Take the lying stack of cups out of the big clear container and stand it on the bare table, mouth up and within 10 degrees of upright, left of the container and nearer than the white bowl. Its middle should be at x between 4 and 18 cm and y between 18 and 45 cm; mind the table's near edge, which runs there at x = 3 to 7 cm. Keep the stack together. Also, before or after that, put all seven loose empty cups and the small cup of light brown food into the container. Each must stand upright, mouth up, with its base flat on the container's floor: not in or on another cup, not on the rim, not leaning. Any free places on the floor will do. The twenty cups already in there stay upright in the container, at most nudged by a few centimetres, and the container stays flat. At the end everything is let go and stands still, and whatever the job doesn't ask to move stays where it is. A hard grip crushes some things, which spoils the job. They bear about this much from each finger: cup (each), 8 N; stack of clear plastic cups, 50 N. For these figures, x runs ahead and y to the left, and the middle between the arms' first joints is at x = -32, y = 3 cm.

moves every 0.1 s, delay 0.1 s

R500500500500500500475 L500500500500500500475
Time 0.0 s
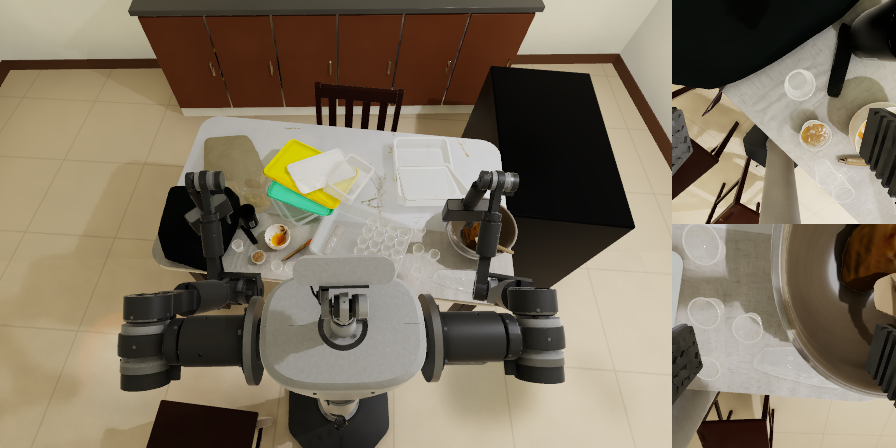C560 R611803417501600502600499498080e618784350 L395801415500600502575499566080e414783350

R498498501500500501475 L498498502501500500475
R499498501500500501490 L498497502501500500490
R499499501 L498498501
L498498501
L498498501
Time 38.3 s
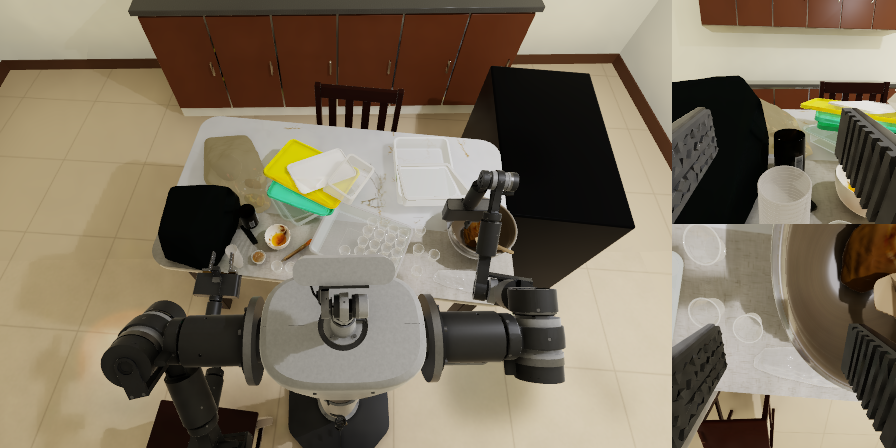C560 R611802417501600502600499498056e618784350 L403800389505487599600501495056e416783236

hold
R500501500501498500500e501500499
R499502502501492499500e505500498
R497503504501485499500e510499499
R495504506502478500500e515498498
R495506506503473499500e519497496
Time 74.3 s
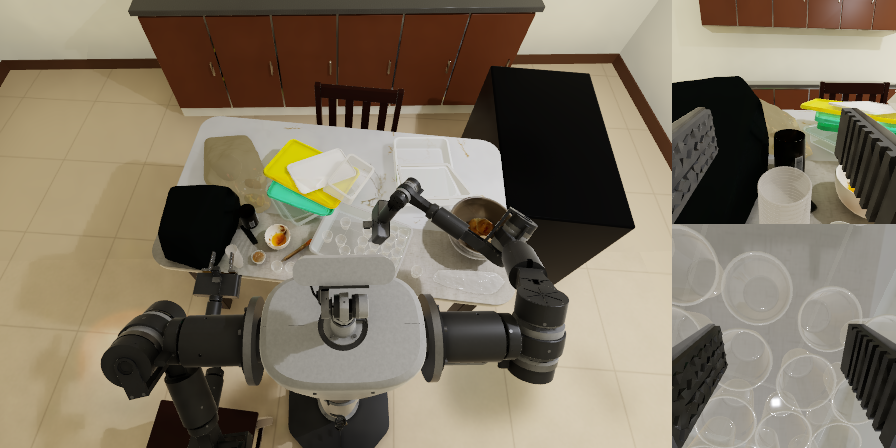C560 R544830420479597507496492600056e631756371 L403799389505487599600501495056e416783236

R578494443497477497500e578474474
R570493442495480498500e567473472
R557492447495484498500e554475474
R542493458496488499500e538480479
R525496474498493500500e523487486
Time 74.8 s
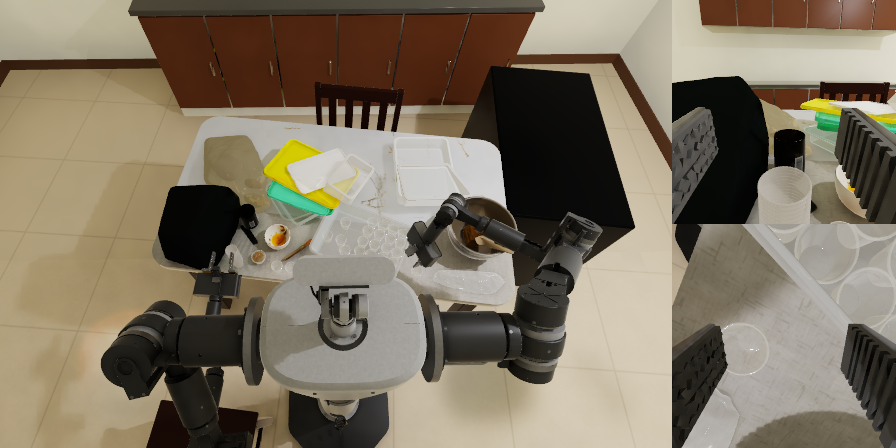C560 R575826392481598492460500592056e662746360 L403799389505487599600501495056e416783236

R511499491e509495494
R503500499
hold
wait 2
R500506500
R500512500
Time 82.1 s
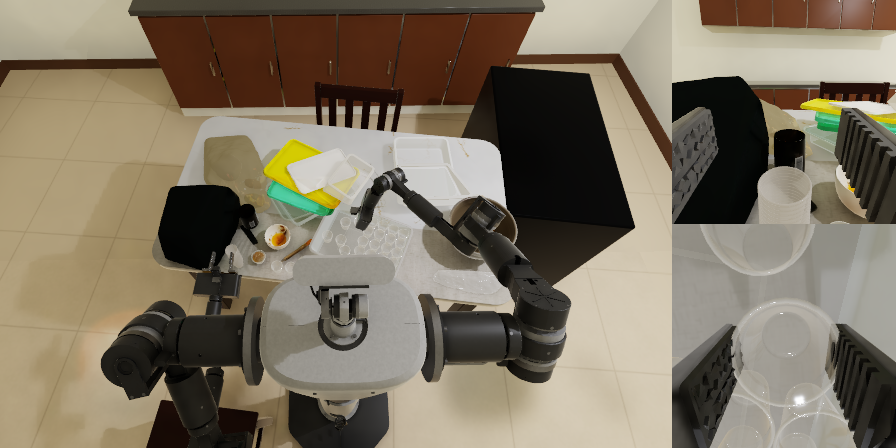C560 R524841442481598504525500597040e599753379 L403799389505487599600501495056e416783236

R500506499
R500505500
R500503500
R500502499500500500514
R500501499500500500509
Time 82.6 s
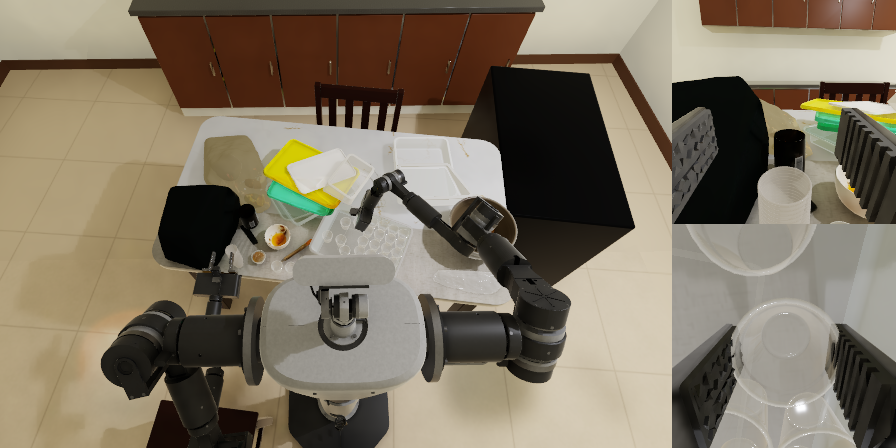C560 R524842443480598505525501597045e598754379 L403799389505487599600501495056e416783236

hold
hold
hold
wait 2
R500494500
R500488500
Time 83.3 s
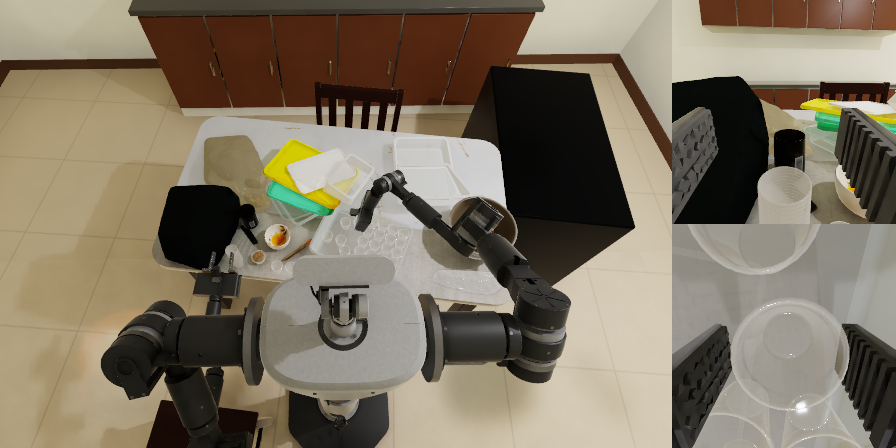C560 R523842442480598504525501597050e598754379 L403799389505487599600501495056e416783236

R501486501
R501486501
R501490501
R500491501500500500507
R500488501500500500507
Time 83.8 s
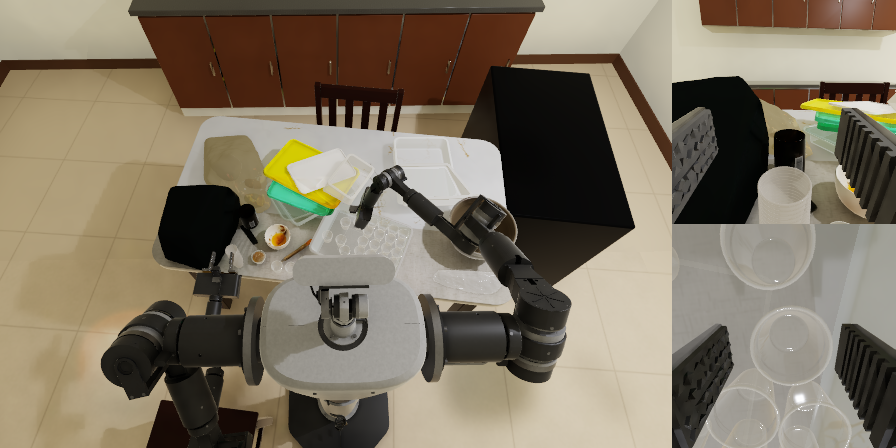C560 R523835442480598504524501597054e600752380 L403799389505487599600501495056e416783236

R500487501
R501493501
hold
hold
hold
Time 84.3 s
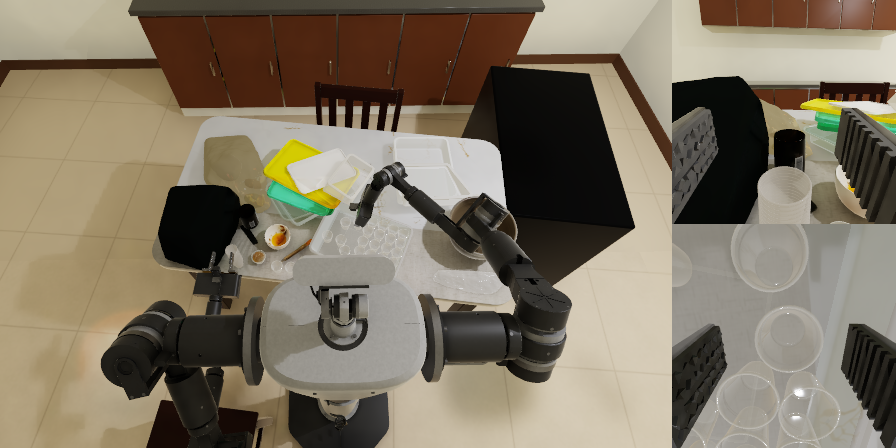C560 R523832442480598505524500597056e603751381 L403799389505487599600501495056e416783236

hold
R504498501e504499500
R517494501500503499500e517499500
R536489501501506499500e535498500
R551486499501507499500e551496497
R565483493500508497500e561493494
R570481485499508496500e566489490
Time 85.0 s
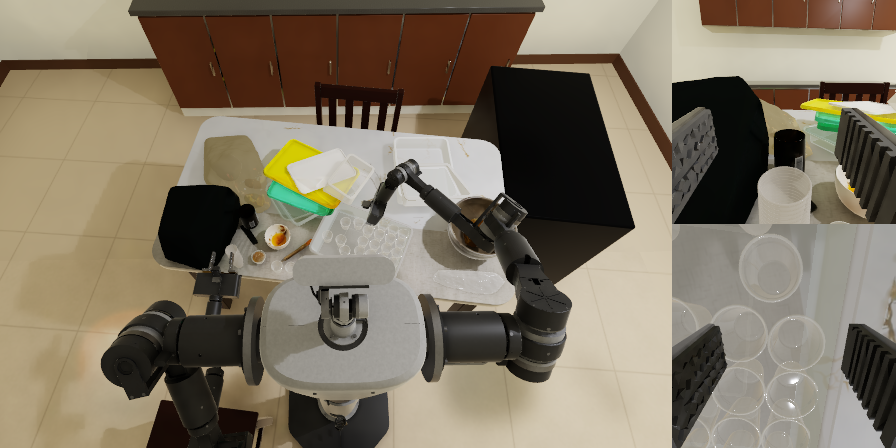C560 R542826441482598506534500594056e620749379 L403799389505487599600501495056e416783236

R573481477499508496500e569486485
R571482469499508495500e567483481
R565484464498507495500e560482479
R555486465498506496500e550483479
R542489471498504496500e538486482
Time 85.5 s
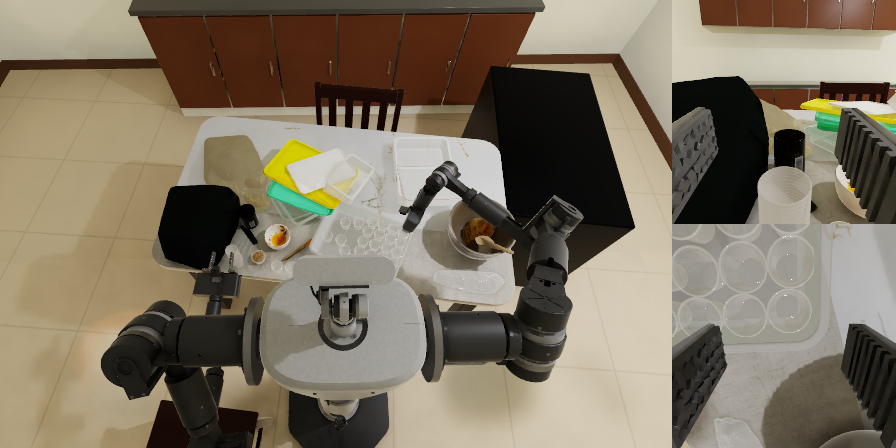C560 R575816424490599505547501588056e649742373 L403799389505487599600501495056e416783236

R527494482499502497500e522491489
R511498494e510496495
R503500499
hold
hold
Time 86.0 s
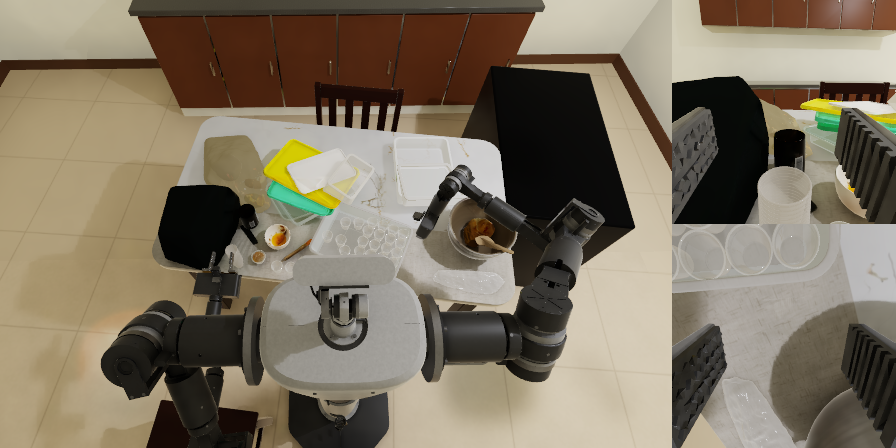C560 R582814419493600504548500588056e658739369 L403799389505487599600501495056e416783237

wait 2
L501500503e499501502
L505501509499501498500e496505506
L511501518498503497500e493509512
L517501526498504496500e489513518
L523500533498505495500e485517525
L532499538496508495500e482519531
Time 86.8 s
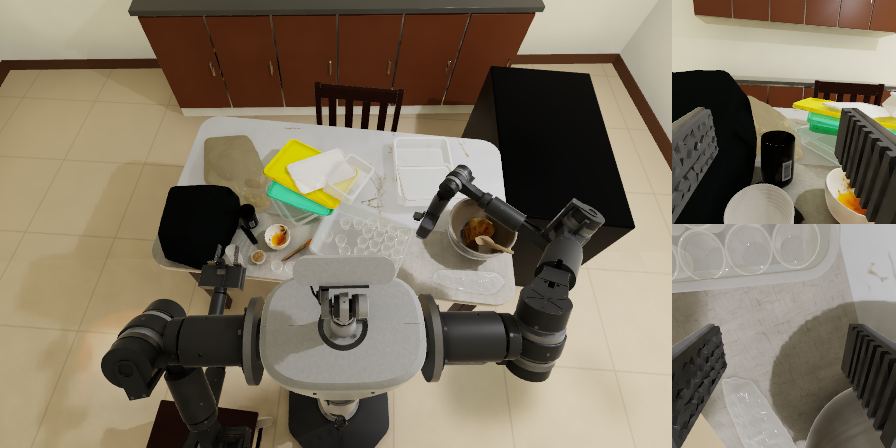C560 R582815419493600504548500588056e658739369 L409800400509490599599494490056e412788245

L541498541495510496500e479520537
L548496542495512497500e476520543
L556496541493515497500e474519549
L563496537492517499500e474517554
L569496530492519502500e473514558
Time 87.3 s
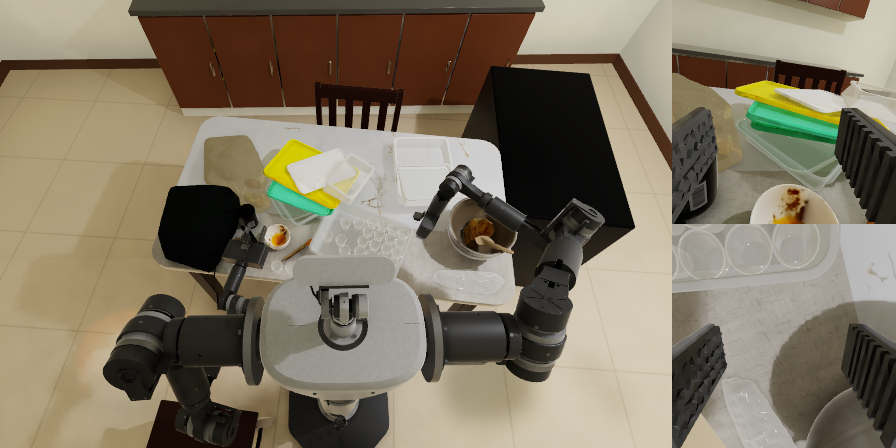C560 R582815419493600504548500588056e658739369 L437801421533503595593484468056e400797267

L572496522492521505500e471510562
L570502511490522509500e471505564
L566504501490523511500e471500565
L560510491490524514500e471495566
L548515483491524518500e470490566
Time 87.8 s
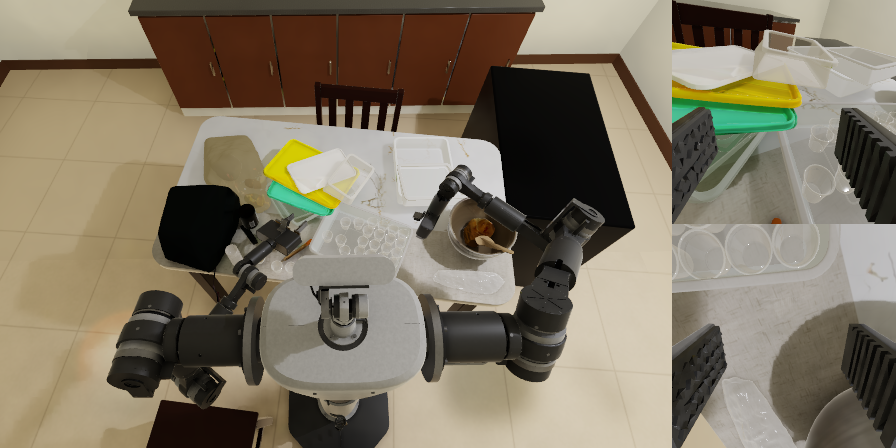C560 R582815419493600504548500588056e658739369 L474806424565530570575487435056e385799298

L535520476492524520500e472485563
L519525471492523522500e473481559
L504527470492521524500e474477556
L490528471493519524500e476474552
L479525474494517523500e478473545
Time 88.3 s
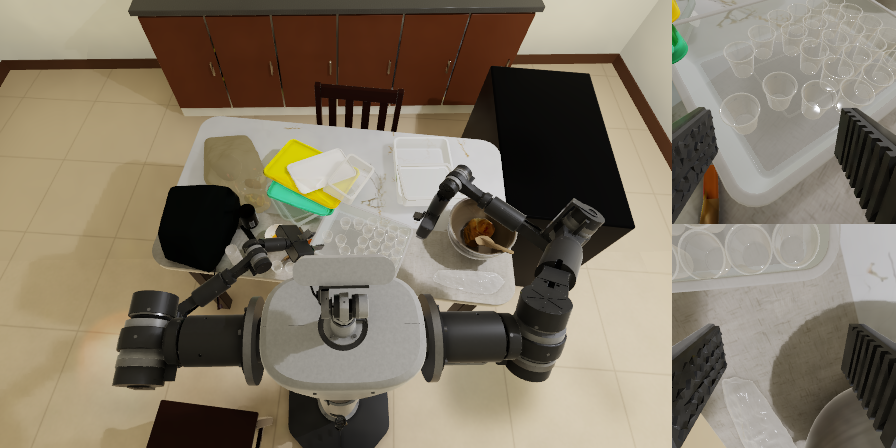C560 R582815419493600504548500588056e658739369 L482821406567567532545497411056e371791327

L468524476494516524500e479473541
L464520479495513522500e482473535
L462516484496511520500e484475530
L463512488496509517500e487478524
L468507492497507514500e490482518
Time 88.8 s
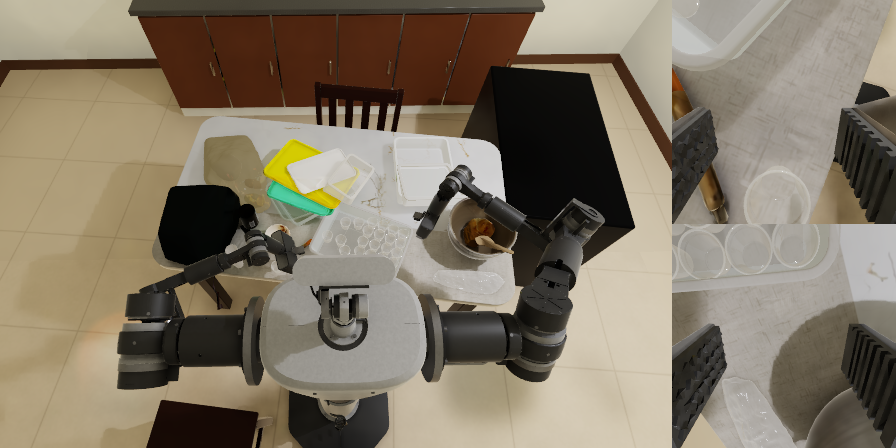C560 R582815419493600504548500588056e658739369 L465832394540591510523500403056e362779344

L475504495498505510500e493487513
L486502498499502505500e495492507
L494501500e498497503
hold
hold
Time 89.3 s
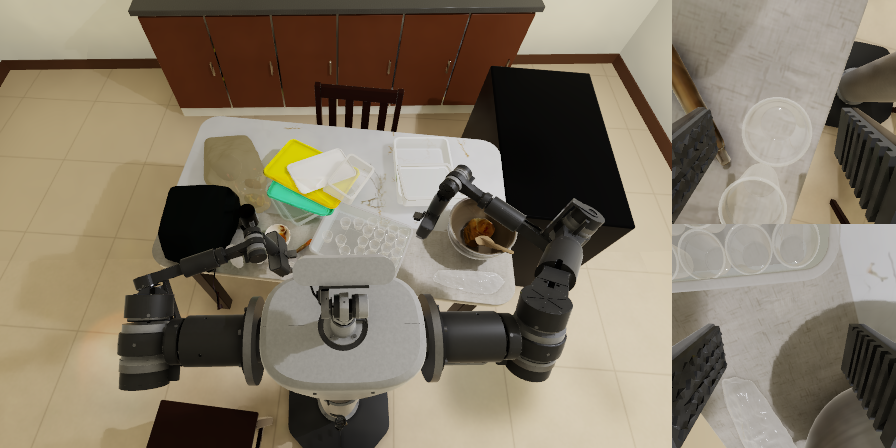C560 R582815419493600504548500588056e658739369 L458833393532595506518500402056e360775348

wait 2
L500506500
L500512501
L499514500e511519482
L499514499e515524476
L503509498
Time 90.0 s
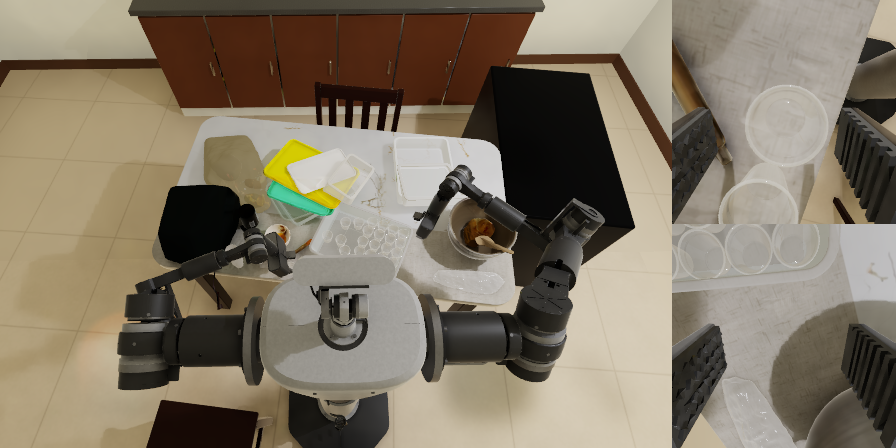C560 R582815419493600504548500588056e658739369 L456838393531595506518500402056e362779344

L502509498
L500512499e513516483
L500509499500500500490e516519480
L503506497499500499490
L502503498499500500488
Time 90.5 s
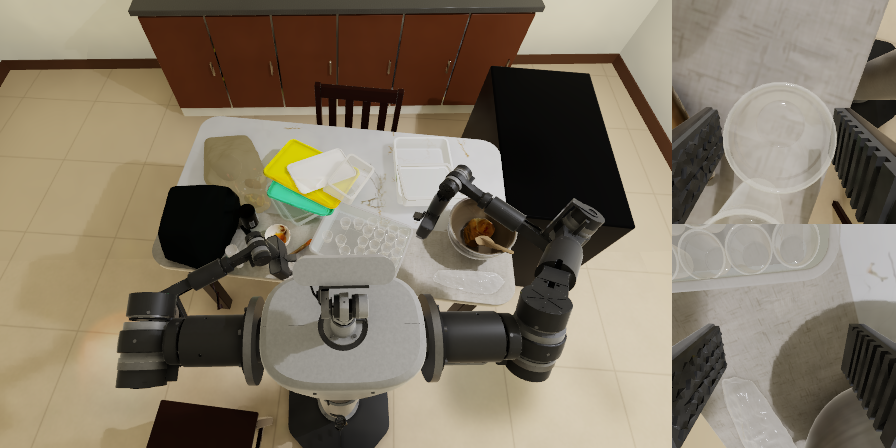C560 R582815419493600504548500588056e658739369 L456843393531595506518500402047e367785337

L500501500500500500490e505504496
L500500500e504504496
hold
hold
hold
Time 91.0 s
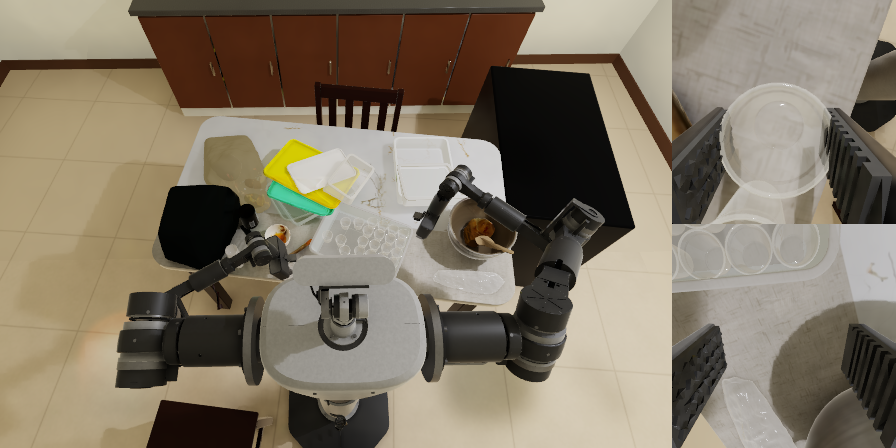C560 R582815419493600504548500588056e658739369 L456843393531595506518500402041e368786336

L501494500500500500507
L500488500
L501485501
L501485501e509505496
L500485501e511507495
L502485500
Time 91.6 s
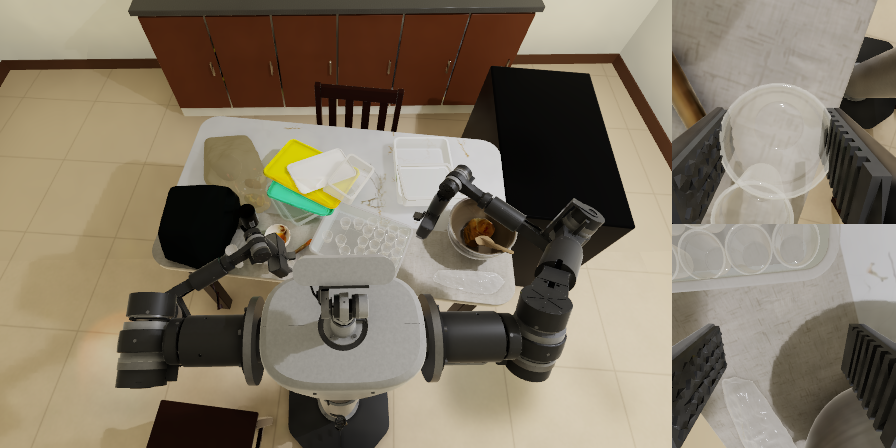C560 R582815419493600504548500588056e658739369 L456836393531595505518500402041e369786336

L502490500
L501490501
L500487501
L500485501e508502500
L500485501e509503500
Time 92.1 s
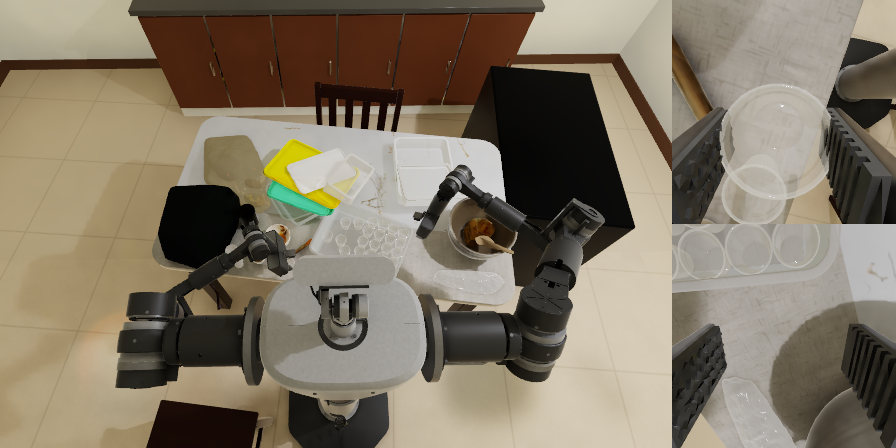C560 R582815419493600504548500588056e658739369 L456831393531595505518500402041e370786338

L502485501
L501485501
L500490502e463461539
L492496504502501503500e483480518
L496499502
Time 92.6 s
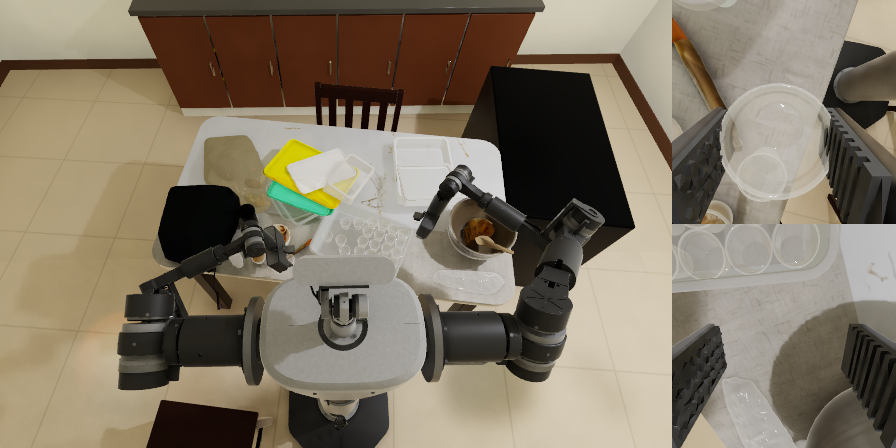C560 R582815419493600504548500588056e658739369 L457824392531595505519500402041e363778347

L498500501e502503498
Le504505496
Le503504496
Le503503497
Le503504497
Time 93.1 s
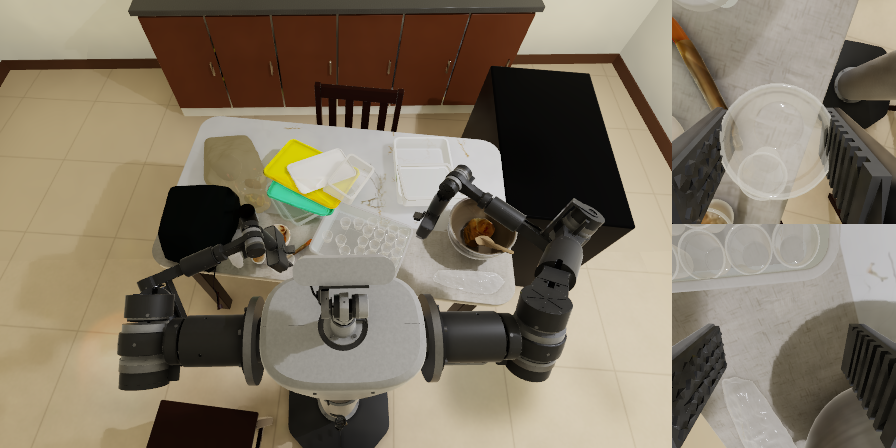C560 R582815419493600504548500588056e658739369 L457824393531595506519500402041e365777349

L502500503500499500500e503501501
L508501512500494500500e512503504
L516503522500487501500e524506507
L525503530500482501500e537508510
L534500537500478500500e548508513
L539497539500475500500e556506514
L544494539500473500500e563503514
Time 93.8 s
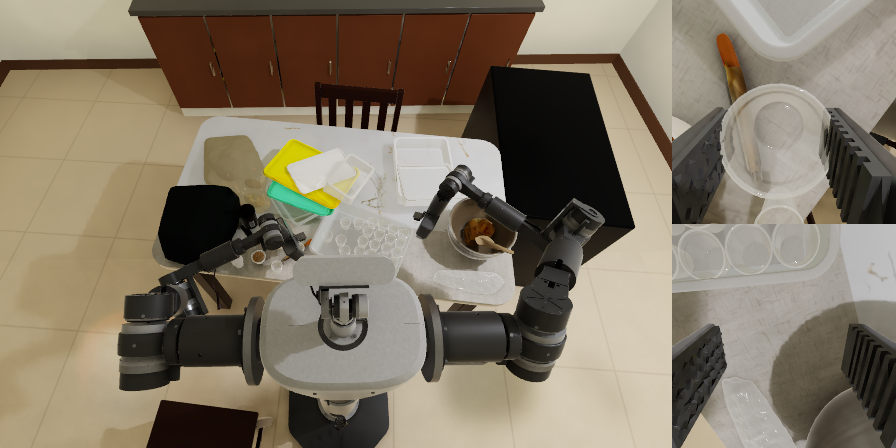C560 R582815419493600504548500588056e658739369 L469826410524596516554501416041e383779354

L548490537500472499500e568499513
L551486532501472499500e570494512
L552483526501473499500e569489510
L551479521500474499500e568485508
L547478514500477498500e561483504
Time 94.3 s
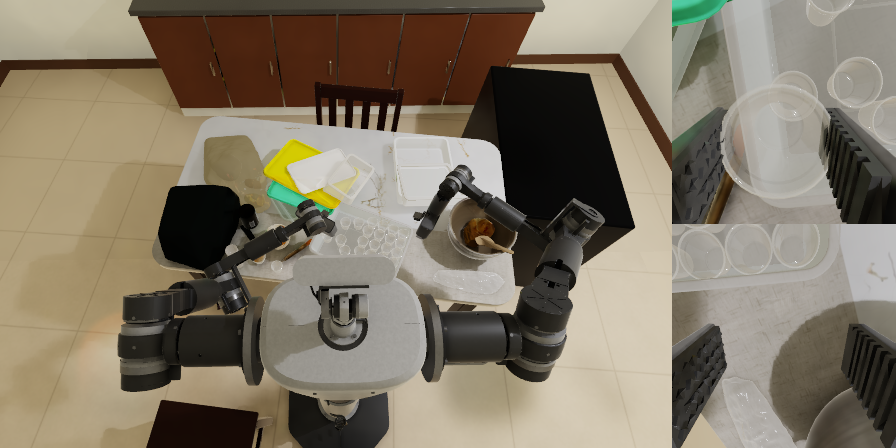C560 R582815419493600504548500588056e658739369 L492820427511596527590501456041e415776359

L542478509501480498500e553483502
L535481505501484499500e543483500
L527484502501489499500e532486500
L517489501500494499500e519492499
L506496500e508497500
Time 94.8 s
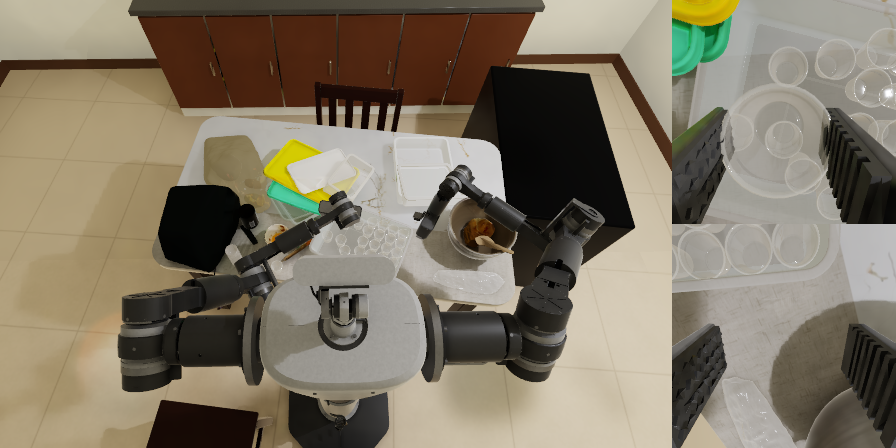C560 R582815419493600504548500588056e658739369 L507812431505595530598500482041e436769361

hold
hold
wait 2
L503505500
L505511501
L506513500
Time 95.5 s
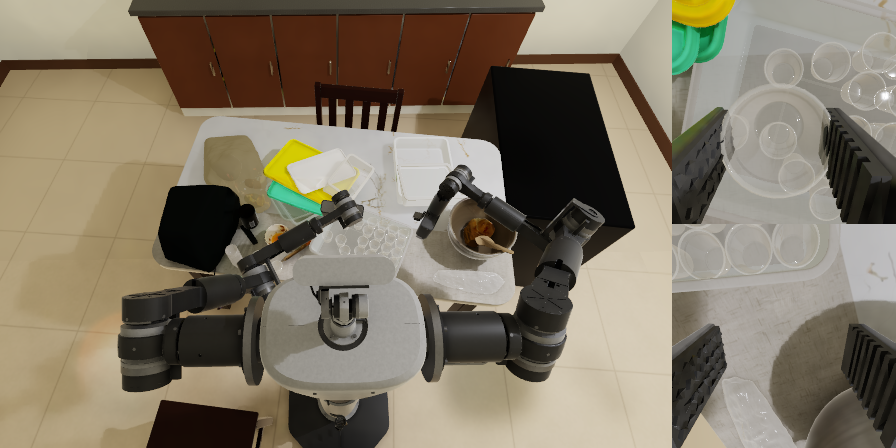C560 R582815419493600504548500588057e658739369 L508813431505595530599500483041e438768361

L506513500e497497505
L506513499e496496506
L504511501
L504511501
L505511500
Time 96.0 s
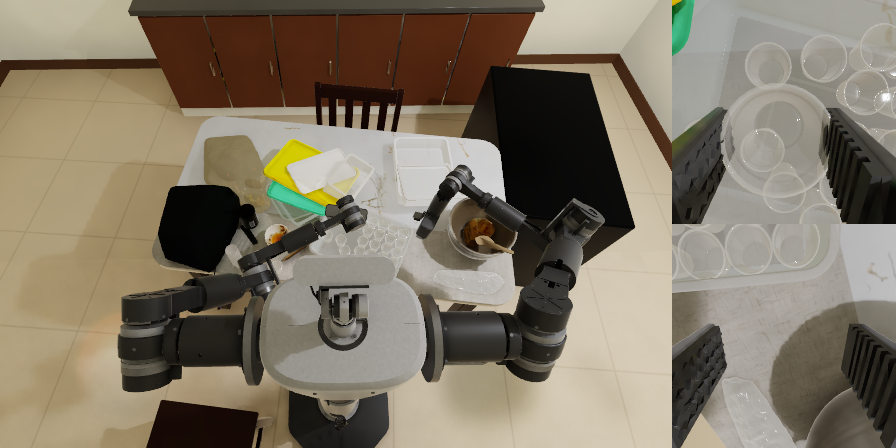C560 R582815419493600504548500588057e658739369 L511820431505595530599500483041e438768361

L505512500
L506513500
L506513500
L506513500
L505512500
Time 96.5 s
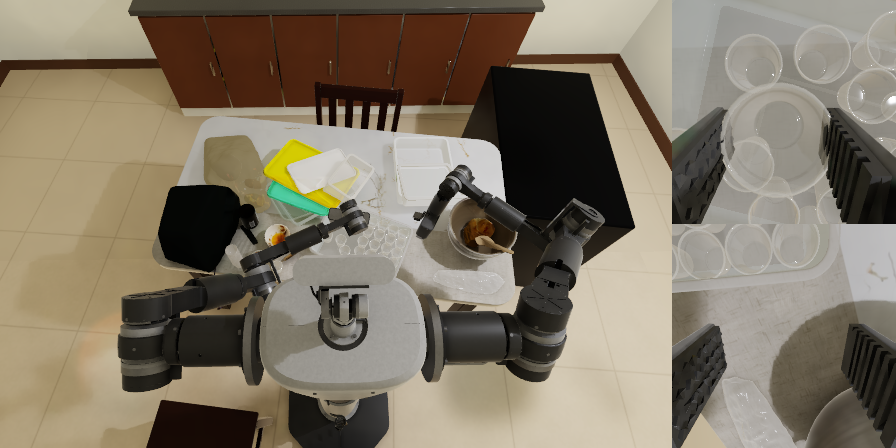C560 R582815419493600504548500588057e658739369 L514827431505595530599500483041e440767361

L505511500
L502511500
L500512501
L500514500
L499514500
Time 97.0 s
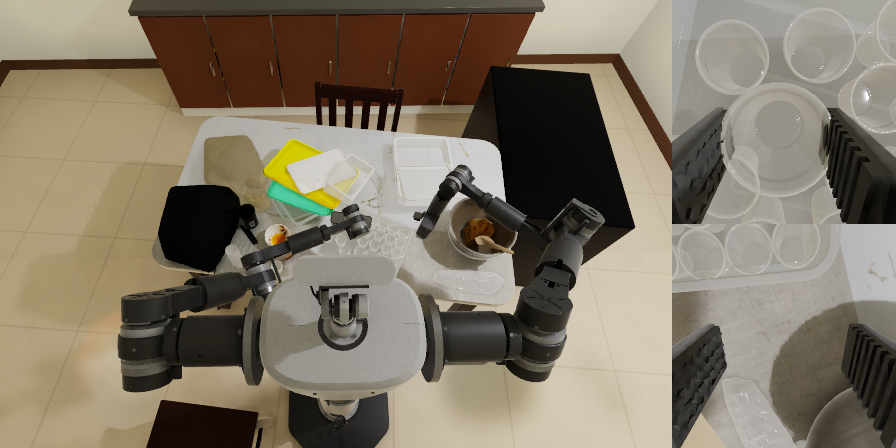C560 R582815419493600504548500588057e658739369 L516833432505595530599500483041e440766362

L499514500
L500515499
L500515499
L499509500
L499505500
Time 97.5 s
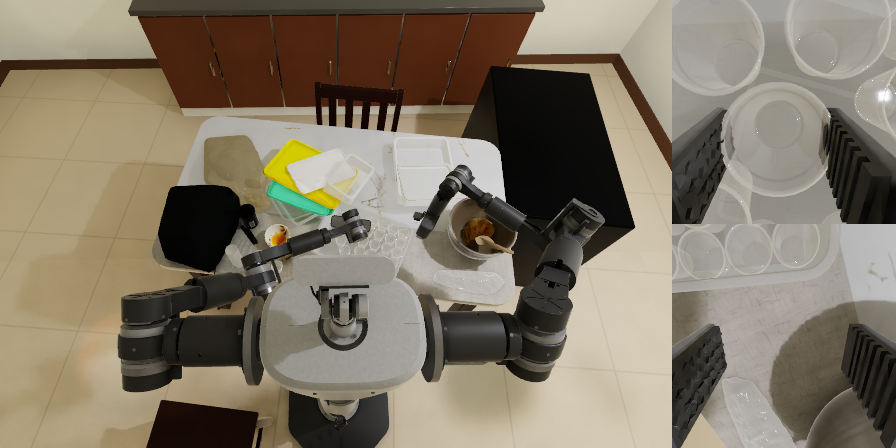C560 R582815419493600504548500588057e658739369 L516840432505595530599501483041e440766362

L500506500
L500505499
L500503499
L500501500500500500514
L500500500500500500509
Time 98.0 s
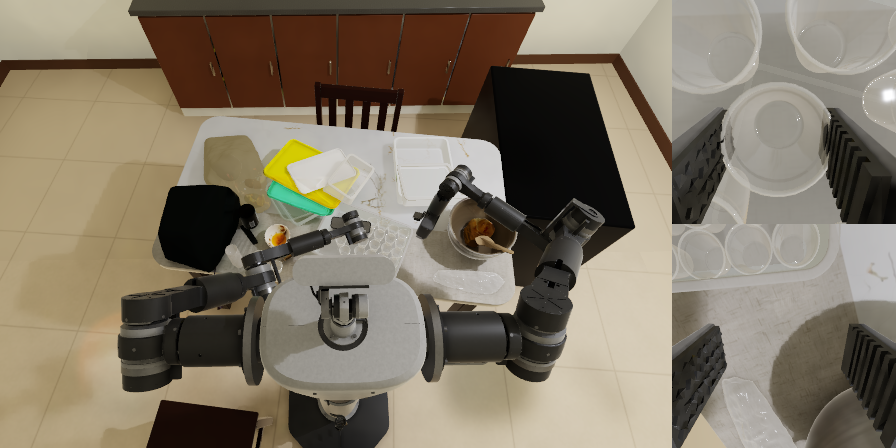C560 R582815419493600504548500588057e658739369 L516842432505595530599501483049e440766362

hold
hold
hold
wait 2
L500494500
L500488500
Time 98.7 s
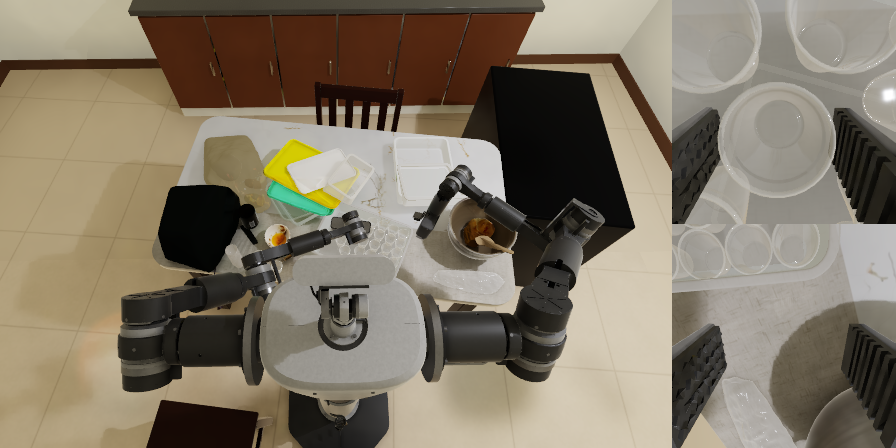C560 R582815419493600504548500588057e658739369 L516841431505595530599500483050e440766362

L500486501
L500486501
L500491501e502503497
L501490501501500500516e502503496
L502487499500500500516
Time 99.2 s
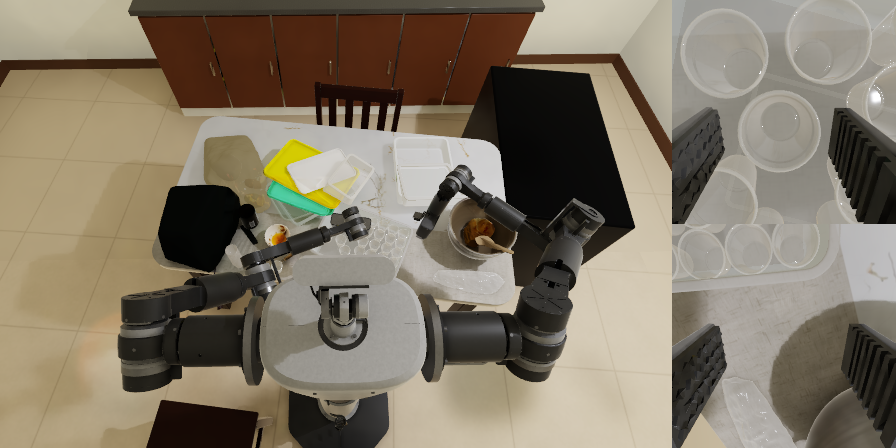C560 R582815419493600504548500588057e658739369 L516835432505595531599501483056e440766362

L501485499500500500505
L501486500
L501488501
L500488501
L500486500
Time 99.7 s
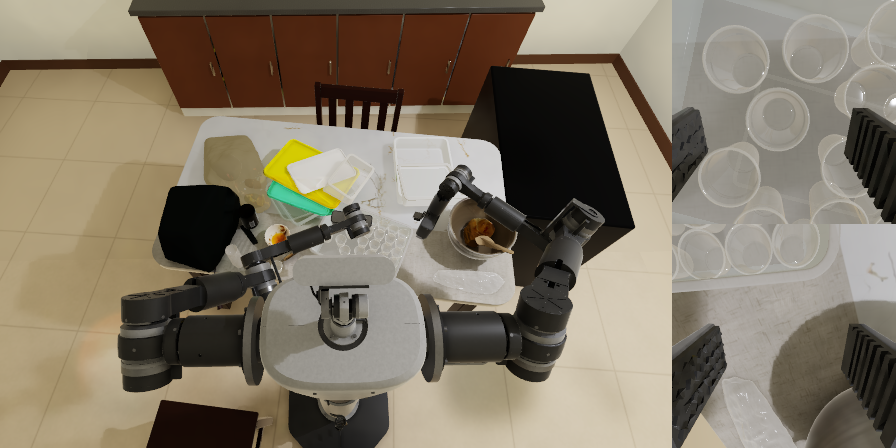C560 R582815419493600504548500588057e658739369 L516828431504595531599501483066e440765363

L501485501
L501485501
L500487501
L501493501
L501498500
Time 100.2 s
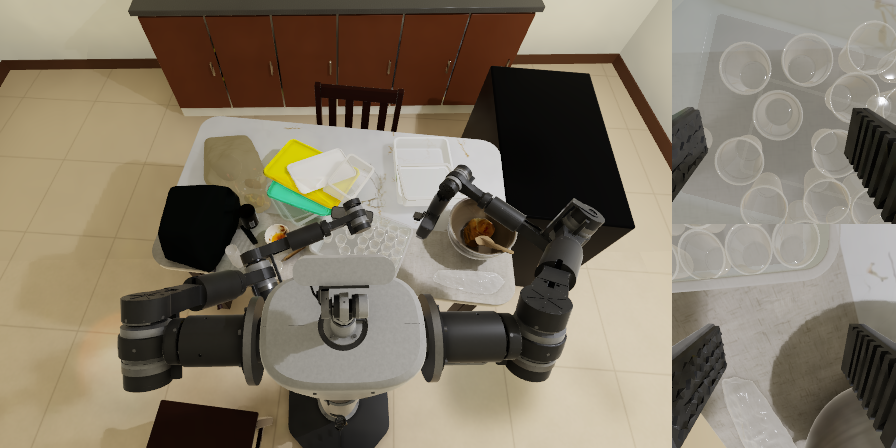C560 R582815419493600504548500588057e658739369 L516822431505595531599501483066e439764364

hold
hold
L493502500499501500500e494503500
L476508498496502500500e481510500
L454515494493503501500e464518499
L431520491491504502500e448524497
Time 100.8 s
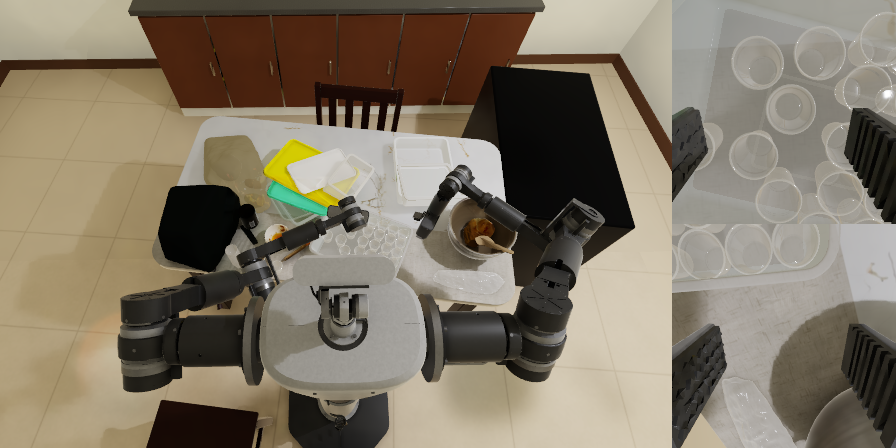C560 R582815419493600504548500588057e658739369 L508824430506597525598500479066e430768363

L414519488490505503500e435526494
L402515483490507503500e425525490
L395509479491509503500e418521485
L395500475493510503500e418515481
L400492473494511503500e421508479
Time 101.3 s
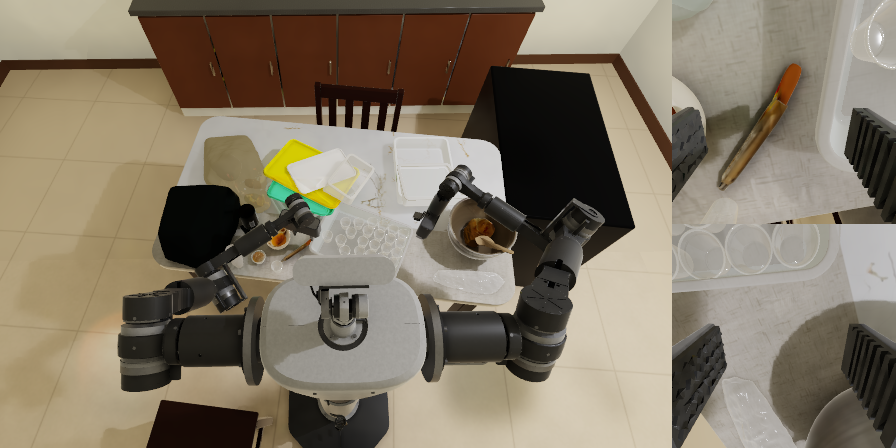C560 R582815419493600504548500588057e658739369 L459828418504600507593499463066e397778358

L409487472495511503500e429502478
L423485474497510503500e439497480
L442487479498508503500e454495484
L465491487499504502500e472496490
L486497496e489498496
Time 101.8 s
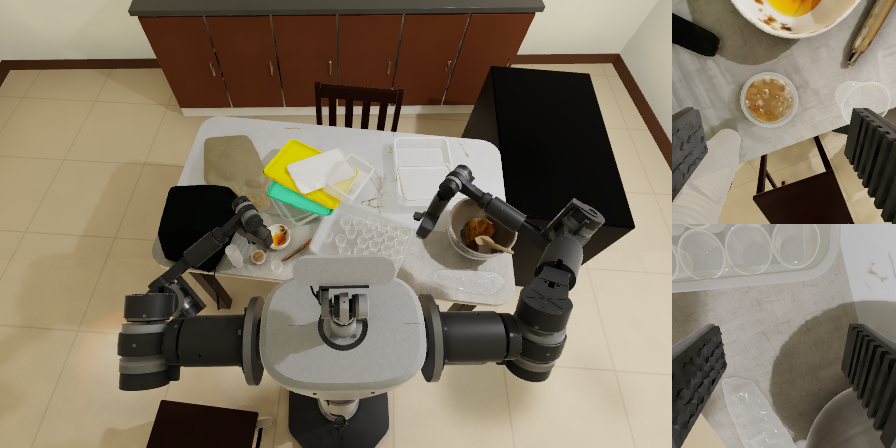C560 R582815419493600504548500588057e658739369 L425821406501600501586500448066e370779349

L496500499
hold
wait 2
L500506500
L500512500
L499515499
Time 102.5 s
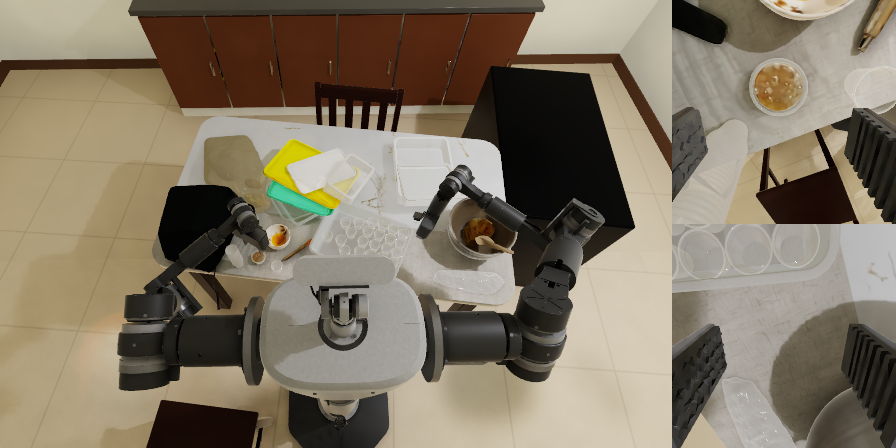C560 R582815419493600504548500588057e658739369 L424823406500600500585500448066e367779348

L499515499
L500514499
L500514499
L499513499
L499513499
